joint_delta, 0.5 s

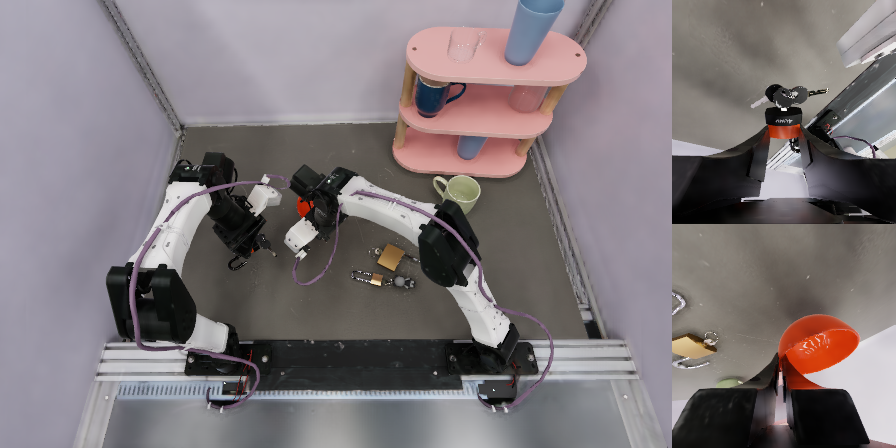R joints 53 128 114 -62 4 -86, 336 59 94, 19 15 -97, 65 72 24, 5. L joints -4 84 72 -75 18 44, 230 263 150, 2 -31 -95, -75 -63 20, 42. Camera -162 18 949, 49 3 -87, 0 -100 -4

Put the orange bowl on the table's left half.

R546574552491480494495 L514512522480472276458
